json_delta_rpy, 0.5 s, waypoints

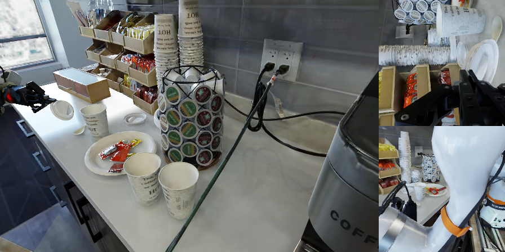R 506 197 109, 28 -94 -17, -5 16 -99, 5. Camera 2 -615 456, 78 35 -52, 40 -92 -3

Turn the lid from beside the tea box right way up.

{"arm": {"position": {"x": 2.8, "y": 1.7, "z": -31.4}, "rotation": {"roll": 0.4, "pitch": -0.2, "yaw": 0.1}, "grip": 0.00}}
